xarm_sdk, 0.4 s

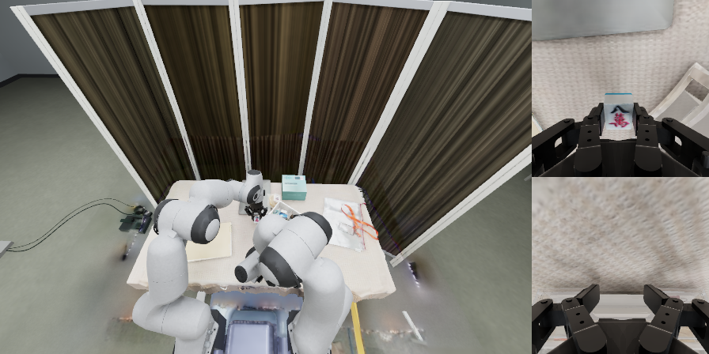R 319 -89 20, 52 -41 -75, 62 78 0, 54. L 517 0 91, -22 -2 -97, -8 -100 4, 30. Camera -118 -63 1147, 68 1 -74, 1 -100 0
right.set_servo_cartesian([318.5, -88.8, 20.0, 179.9, 41.5, 141.5])
right.set_gripper_position(544)
left.set_servo_cartesian([517.4, 0.3, 90.8, 177.8, 12.8, -5.4])
left.set_gripper_position(305)

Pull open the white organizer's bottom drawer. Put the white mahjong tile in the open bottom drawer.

right.set_servo_cartesian([280.4, -62.0, 24.1, 180.0, 41.6, 142.0])
right.set_gripper_position(557)
left.set_servo_cartesian([461.5, 77.1, 132.4, 179.5, 6.5, -52.1])
left.set_gripper_position(4)
